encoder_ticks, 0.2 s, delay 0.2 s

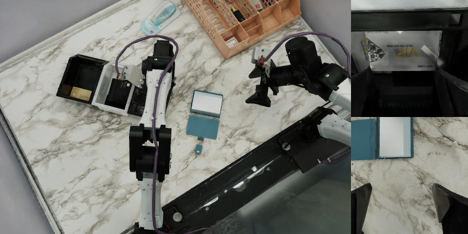R joints 7 48 33 -30 -36 -23, 216 -189 129, 50 65 -57, 72 -68 -14, 86. L joints -36 130 109 -68 -16 -78, 365 63 38, 17 22 -96, 67 -74 -5, 84. Camera 49 195 1062, 22 -14 -97, -53 -85 0
2128,2595,2418,1707,1637,1790,86,1642,3527,3283,1278,1870,1164,84

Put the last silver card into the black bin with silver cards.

2129,2596,2417,1703,1642,1795,87,1650,3527,3274,1305,1856,1150,79
